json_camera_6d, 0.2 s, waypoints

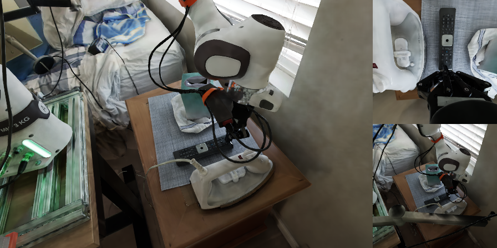R 134 45 607, -7 70 71, -30 -70 65, 0. Camera 542, -14 -66 -74
{"arm": {"position": [0.134, 0.045, 0.607], "rotation": [-0.950, 0.168, -0.261, -0.302, -0.697, 0.651], "gripper": 0.000}}

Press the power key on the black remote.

{"arm": {"position": [0.136, 0.048, 0.604], "rotation": [-0.952, 0.164, -0.260, -0.299, -0.684, 0.665], "gripper": 0.000}}
